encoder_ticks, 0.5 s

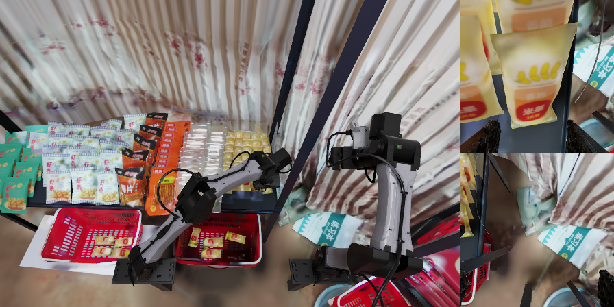R joints -12 77 99 -85 -6 -12, 273 -349 752, 46 1 -89, 1 -100 -1, 94. L joints -56 142 129 -60 -3 -57, 317 -140 494, 21 -20 -96, -1 -98 20, 49. Camera -154 32 1415, 56 -2 -83, 0 -100 2
1907,2921,3171,1083,1980,1917,94,1409,3666,3517,1364,2010,1405,49

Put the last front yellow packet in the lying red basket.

1907,2921,3171,1083,1980,1917,94,1411,3706,3512,1400,2012,1411,48
